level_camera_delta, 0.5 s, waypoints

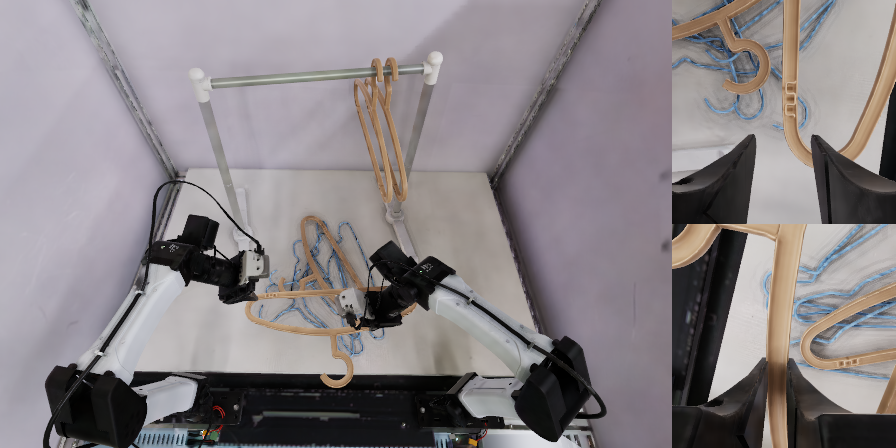R 91 807 276, -55 82 -16, -28 0 96, 12. L -180 770 350, 71 70 11, 9 7 -99, 40. Camera 958, 1 82 57, 100 -1 0

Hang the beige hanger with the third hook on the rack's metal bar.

R500500500500500500488 L539552503492501502501
